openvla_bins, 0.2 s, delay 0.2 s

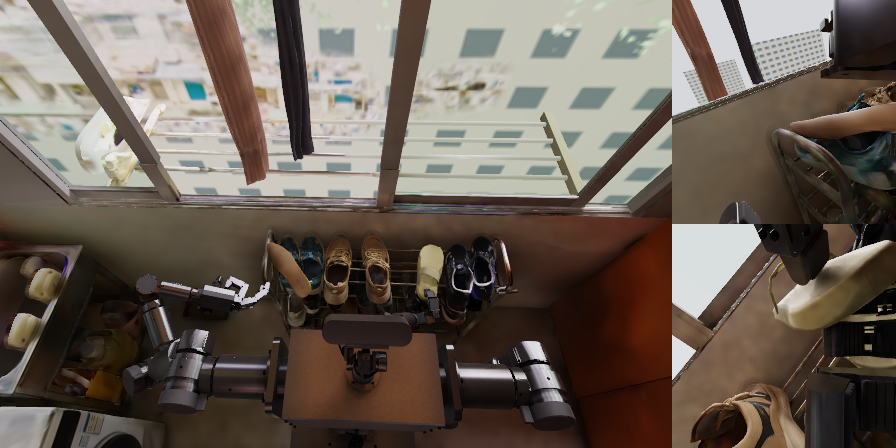R 330 245 1310, 13 -91 39, -11 -40 -91, 17, tips -63 -79 127, -68 -114 135, -34 -106 114, -5 -90 64. L -351 202 1270, 3 -57 82, 100 -1 -4, 129, tips -62 47 147, -95 192 126, -74 219 119, -11 105 32. Camera 1354, -2 -54 -84

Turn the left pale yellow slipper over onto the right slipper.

129 134 131 120 128 131 32 128 128 128 128 128 128 128 128 128 128 128 128 128 128 128 128 128 128 255 128 128 128 128 128 128 128 128 128 128 128 128
